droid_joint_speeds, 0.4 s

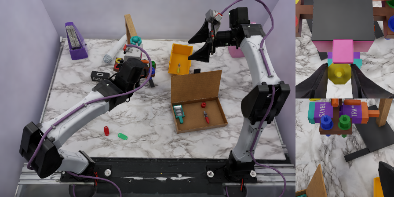R joints 3 115 120 -62 -75 -53, 424 -120 301, 8 98 -21, 99 -9 -5, 84. L joints -42 76 66 -23 -33 -18, 339 116 234, 88 -6 -47, -9 -100 -4, 22. Camera -175 60 936, 50 -1 -87, 0 -100 1

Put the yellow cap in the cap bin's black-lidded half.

[0.00, 0.00, 0.00, 0.00, 0.00, 0.00, 0.00, 0.00, 0.00, 0.00, 0.00, 0.00, 0.00, 0.89]
